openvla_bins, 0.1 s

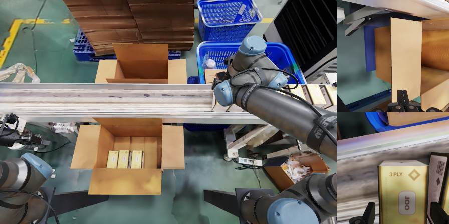R 275 -89 815, 0 40 92, 98 16 -7, 75. L -579 149 777, 67 30 68, 75 -26 -61, 0. Camera 802, 0 -40 -92

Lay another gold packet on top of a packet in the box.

128 129 130 128 128 128 216 128 128 128 128 128 128 0
